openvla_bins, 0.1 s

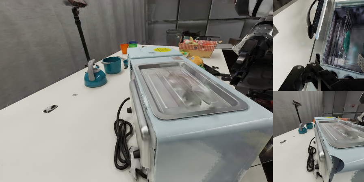R 319 -47 434, -66 72 -23, -40 -59 -70, 69. Camera 336, -4 -86 -51

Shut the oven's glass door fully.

128 130 129 128 128 128 205
